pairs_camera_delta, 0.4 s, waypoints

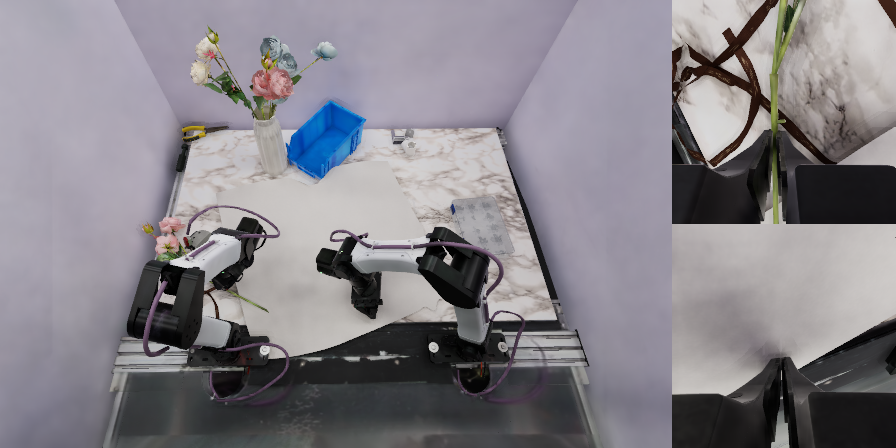R 98 237 960, 30 54 78, 95 -7 -32, 0. L -323 163 977, -67 32 67, 39 -63 68, 3. Camera 970, 1 -49 -87

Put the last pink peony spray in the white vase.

R: position x=+16 y=-8 z=-4 rotation rx=+1.1 ry=+2.0 rz=-1.6 | L: position x=+5 y=+0 z=+2 rotation rx=-0.4 ry=+0.8 rz=-0.2 grip=-3
